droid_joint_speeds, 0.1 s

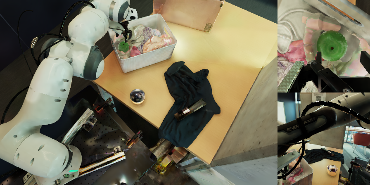R joints 27 64 7 -52 -3 113 19, 658 413 133, -7 3 -100, -21 98 5, 71. Camera 204 -289 1013, 29 34 -90, 76 -65 0

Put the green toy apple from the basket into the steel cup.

[0.01, 0.08, -0.02, 0.02, 0.00, 0.05, 0.12, 0.10]
